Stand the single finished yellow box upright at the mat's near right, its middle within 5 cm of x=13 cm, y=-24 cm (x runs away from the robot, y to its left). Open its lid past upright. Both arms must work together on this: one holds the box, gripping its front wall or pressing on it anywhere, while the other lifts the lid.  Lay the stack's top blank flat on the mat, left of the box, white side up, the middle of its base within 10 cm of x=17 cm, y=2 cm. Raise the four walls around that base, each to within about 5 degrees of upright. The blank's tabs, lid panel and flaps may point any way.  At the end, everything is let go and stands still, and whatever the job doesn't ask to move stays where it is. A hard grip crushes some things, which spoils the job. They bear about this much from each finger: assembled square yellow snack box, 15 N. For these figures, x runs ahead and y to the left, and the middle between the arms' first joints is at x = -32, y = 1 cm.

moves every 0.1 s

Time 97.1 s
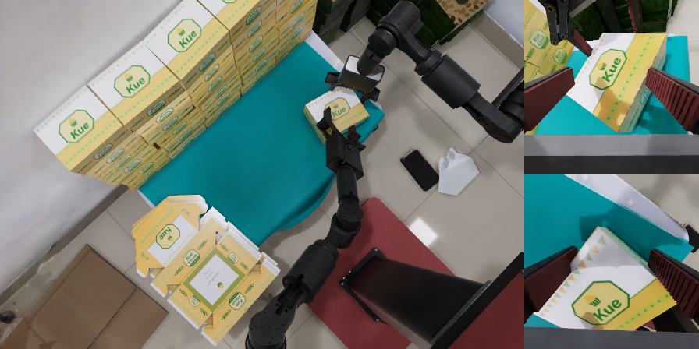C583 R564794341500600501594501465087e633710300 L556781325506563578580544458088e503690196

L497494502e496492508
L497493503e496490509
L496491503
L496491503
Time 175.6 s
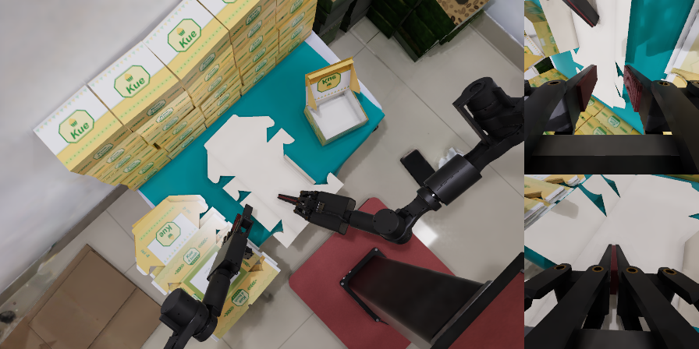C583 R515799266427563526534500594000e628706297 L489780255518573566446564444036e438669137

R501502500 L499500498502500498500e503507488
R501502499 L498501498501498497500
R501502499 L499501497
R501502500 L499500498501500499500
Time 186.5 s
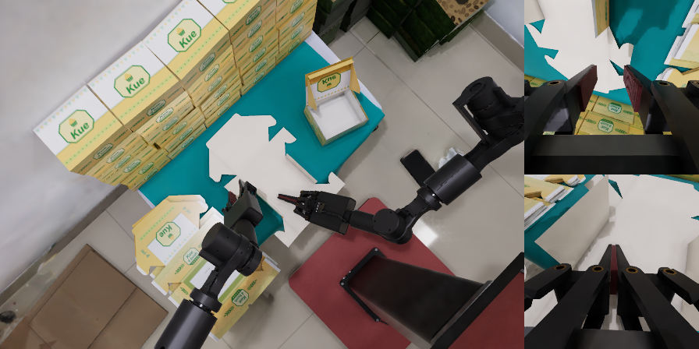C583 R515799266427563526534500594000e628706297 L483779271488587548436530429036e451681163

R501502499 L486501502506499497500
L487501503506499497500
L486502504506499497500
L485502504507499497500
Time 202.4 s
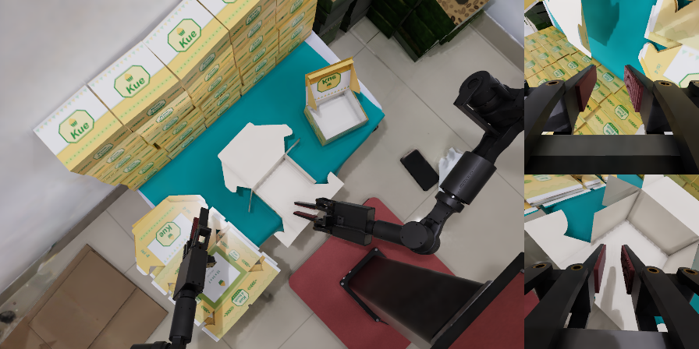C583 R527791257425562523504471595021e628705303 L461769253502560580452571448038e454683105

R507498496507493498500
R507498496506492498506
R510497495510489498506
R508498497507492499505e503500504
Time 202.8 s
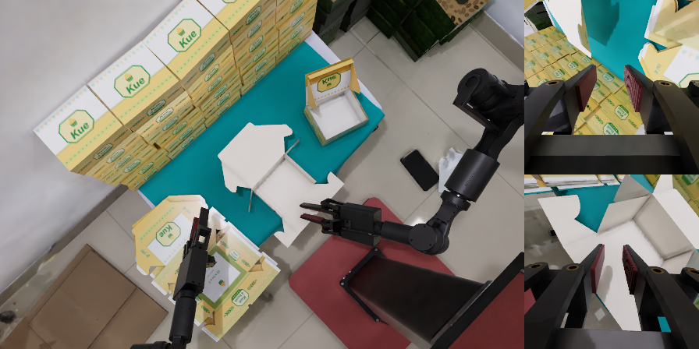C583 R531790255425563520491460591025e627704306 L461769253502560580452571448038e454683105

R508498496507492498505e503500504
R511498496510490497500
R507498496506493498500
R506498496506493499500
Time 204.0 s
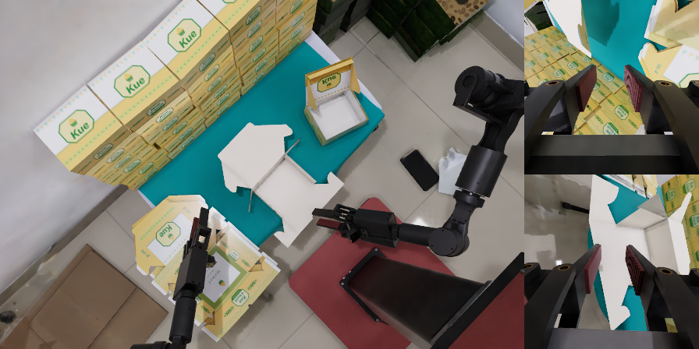C583 R541789251424564515460437567034e626701309 L461769253502560580452571448038e454683105

R504498497504496499500
R503498498504496499500
R503498498503497500500
R503499498503497500500
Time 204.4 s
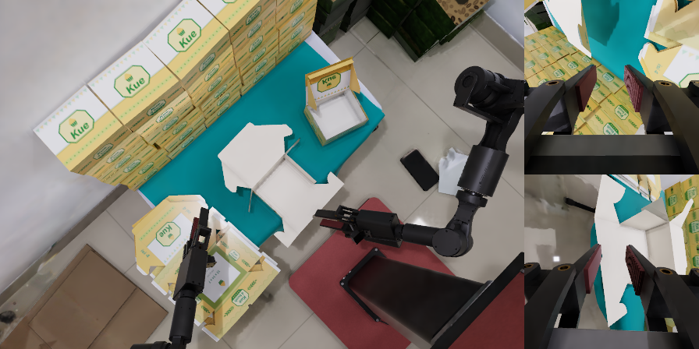C583 R543789250425564514456434561034e626701310 L461769253502560580452571448038e454683105

R502499499502497500500
R502499499502497499506
R502498499503498499506
R501498498502498500505
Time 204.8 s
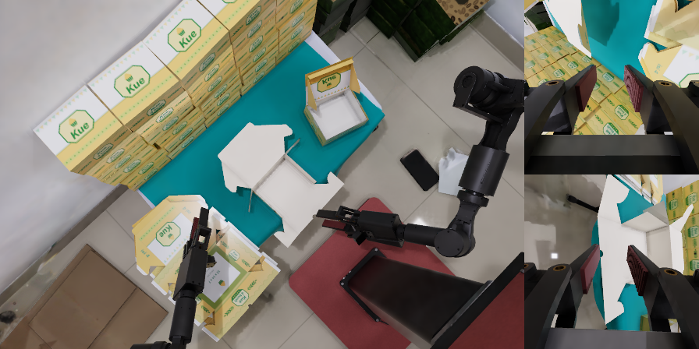C583 R544789250425564514453433557038e625701310 L461769253502560580452571448038e454683105

R501499498502498500500
R501499499502498500500
R502498499502498500500e504501502
R502498499502498500500e504502502
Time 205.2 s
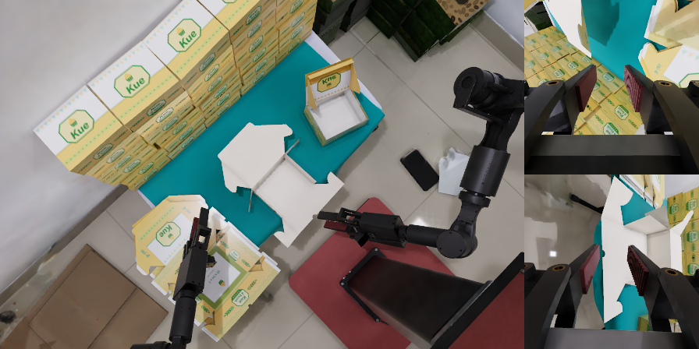C583 R545789249425564513451431554038e625701310 L461769253502560580452571448038e454683105

R502499499501498499500
R501499499502498499500
R501499499502498500500
R501499499502498500500
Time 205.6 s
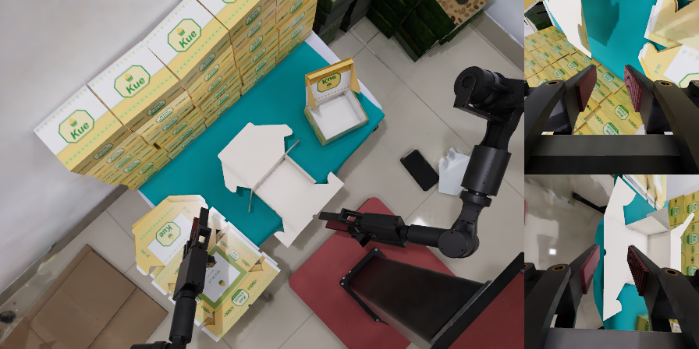C583 R546789249425565513449431551038e625701310 L461769253502560580452571448038e454683105

R501498499502498500500
R500498499
hold
hold
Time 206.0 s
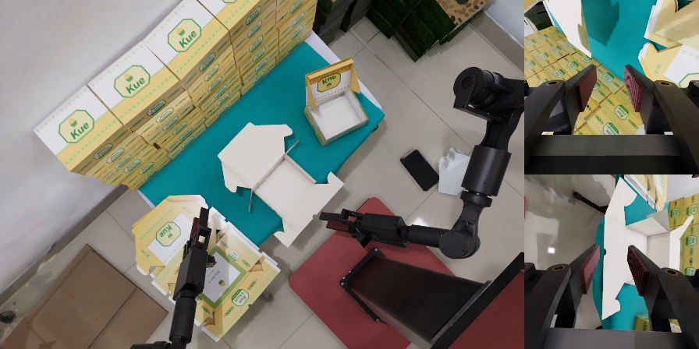C583 R546789249425565513448430549038e625701310 L461769253502560580452571448038e453683106

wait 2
R498504502500499500500 Le496495501
R495509505 Le496495501
R494512507
R494512507
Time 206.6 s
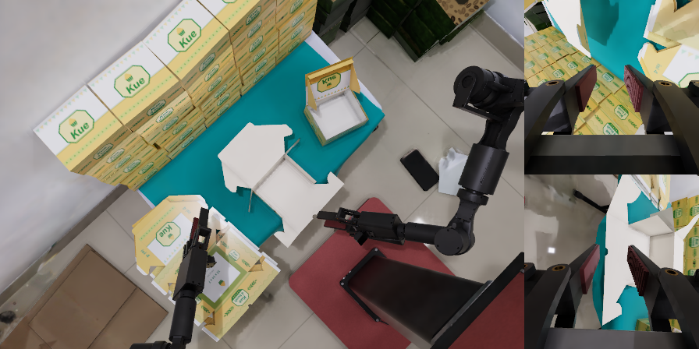C583 R544792250425565512447430548038e625701311 L461769253502560580452570448038e453682106

R494512507500499500500
R493512506
R495508505
R496508504
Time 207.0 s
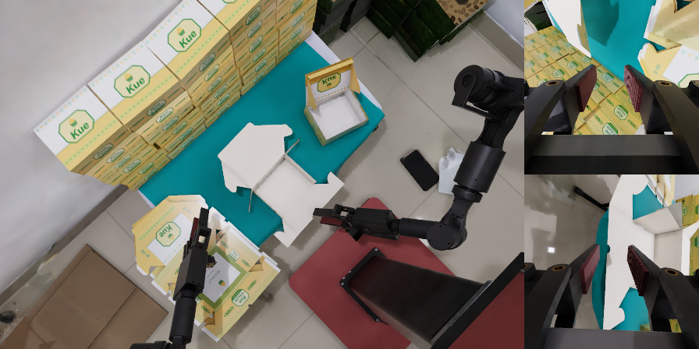C583 R542797252425565511447430548038e625700311 L461769253502560580452571448038e453682106

R496511504
R495512505
R496510504
R495505504e505502500
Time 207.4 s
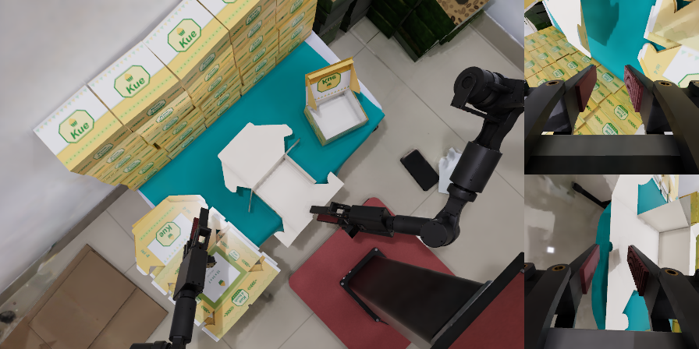C583 R540801254425565511447430548038e625701310 L461769253502560580452571448038e453682106

R493501505e504501503
R493500507
R493500507
R494495505
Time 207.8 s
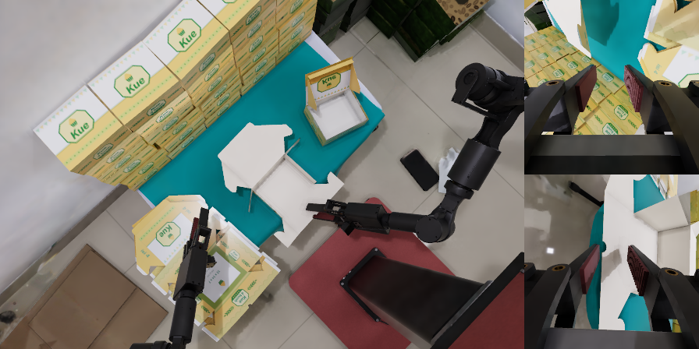C583 R538801256424565511447430548038e626701312 L461769253502560580452571448038e453682106

R495489504
R496487504
R496487505
R496487504
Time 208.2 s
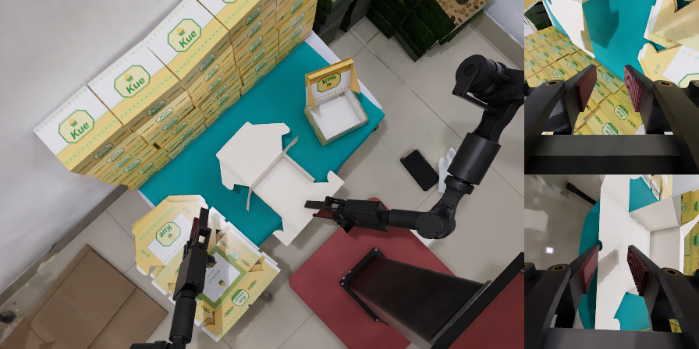C583 R536796258425565511447430548039e624698315 L461769253502560580452571448038e453682106

R495487504
R495488504
R496488504
R495491504
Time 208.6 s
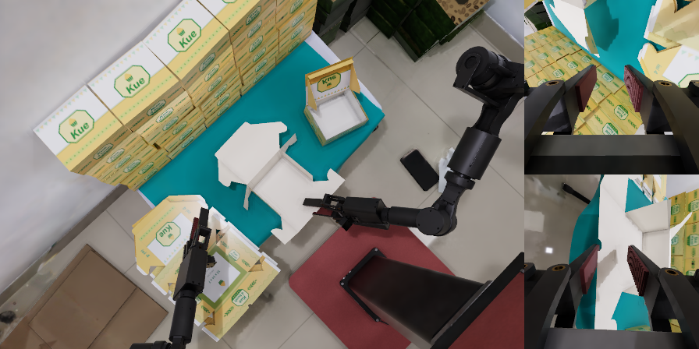C583 R535791259425565511447430548039e623696317 L461769253502560580452571448038e453682106

R494495505
R493500506
R492504507
R497504504500500500491
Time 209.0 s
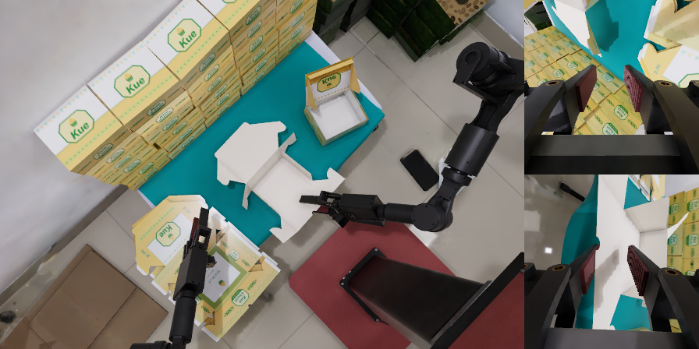C583 R532791261424565511447430548038e622695318 L461769253502560580452571448038e453682106

R501503500500500500491
R502504497500500500484
R502504498500500500492
R503504497500500500485
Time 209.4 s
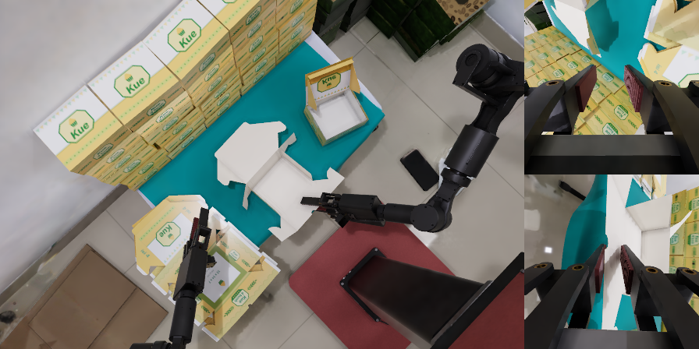C583 R533793261425565511447430548018e623696318 L461769253502560580452571448038e453682106

R503504497500500500490
R503504497500500500484
R503503497500500500492
R502502499
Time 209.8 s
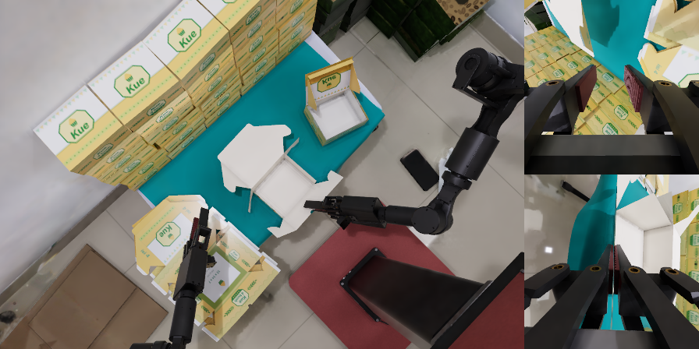C583 R534794260425565511447430547001e623696317 L461769253502560580452571448038e453682106

hold
R497499502496500496500
R495497504492500492499
R493495507491501491499
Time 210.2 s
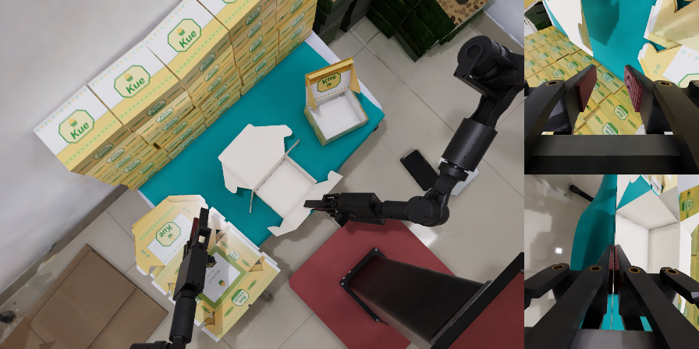C583 R534794260430571507442438552001e621692321 L461769253502560580452571448038e453682106

R492495508491501490499
R492495507490500490499
R492494507490500491499e493477521
R491495508491501491499e493477518
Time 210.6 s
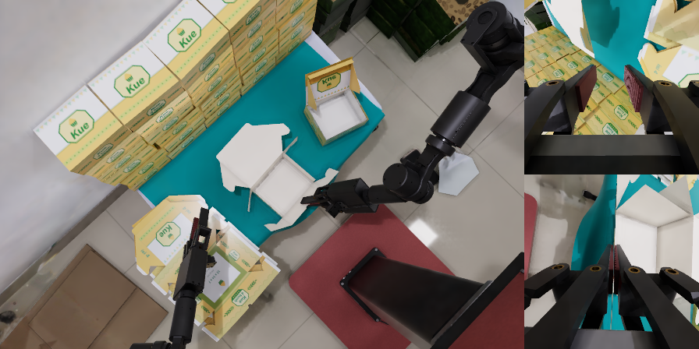C583 R531793262441581496433455559001e617683330 L461769253502560580452571448038e453682106

R491496508491502490499
R492496508491501490499
R491496509490501490499
R491496509490501490499
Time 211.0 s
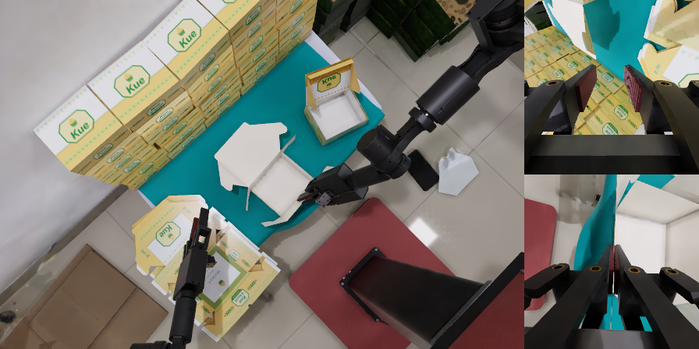C583 R529792264454588484427473563001e613673335 L461769253502560580452571448038e453682106

R491497509491502490499
R492498508490503490499
R492498508490502490499
R491498508490503490499
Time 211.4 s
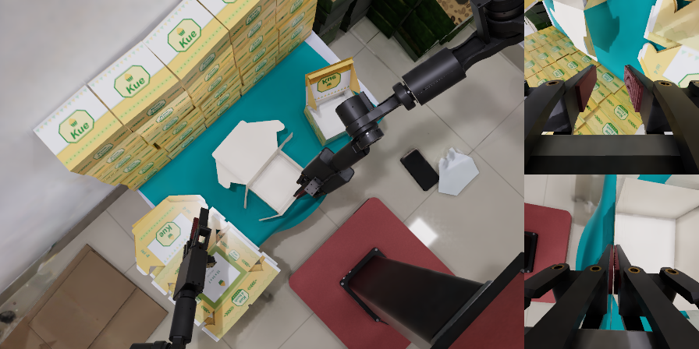C583 R526791268467591473424492564001e610669336 L461769253502560580452571448038e453682106

R491498507490503490499
R495499503494503494499
R498500500498503498499
R500500499500500500514
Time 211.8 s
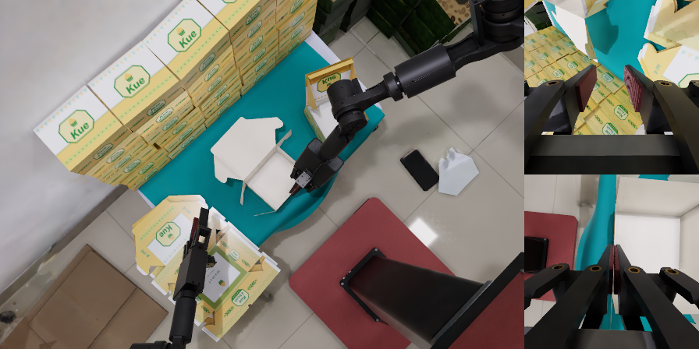C583 R524791269473591468425501567002e610670334 L461769253502560580452571448038e453682106

R500500500500500500509
R500500500499500500507
hold
hold
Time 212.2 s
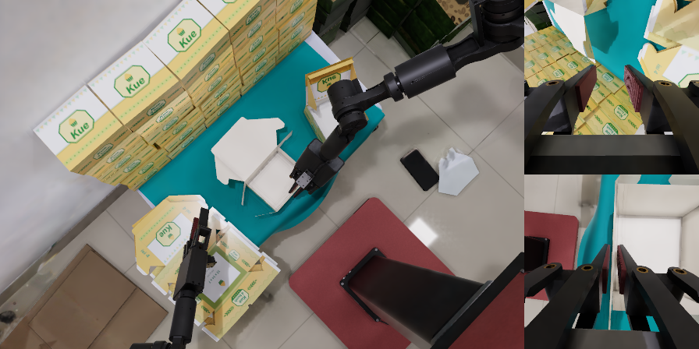C583 R524791269473590467425502566010e610671334 L461769253502560580452571448038e453682106

hold
R500500500500500500509
R500500501500500500509
R500500500500500500507
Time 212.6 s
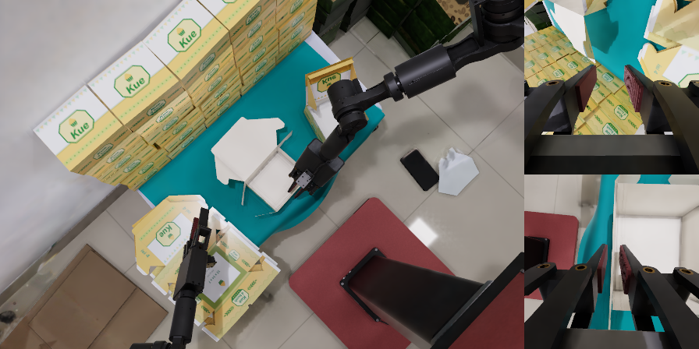C583 R524791269473591467425502566017e610671334 L461769253502560580452571448038e453682106

hold
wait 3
R499499500500500500511
R499499500500500500511
R500500500500500500508
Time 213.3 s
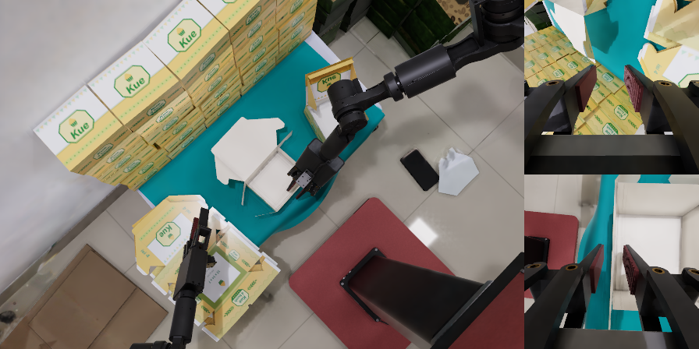C583 R524791269473591467425502566027e610670334 L461769253502560580452571448038e453682106

hold
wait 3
R502495502500500500510
R503489504500500500510
R504487505500500500507
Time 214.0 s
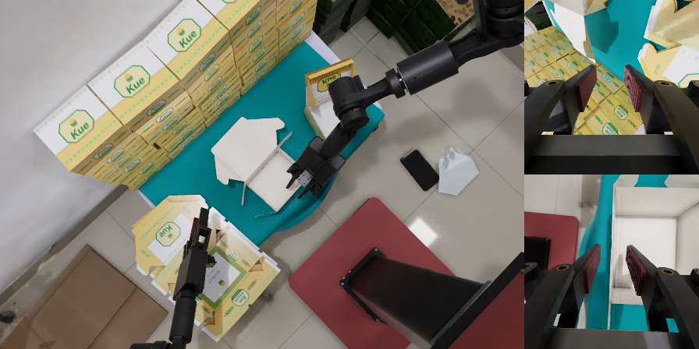C583 R525788270473590467425502567035e611669336 L461769253502560580452571448038e453682106

R504487505
R504487506
R504486506
R503489504
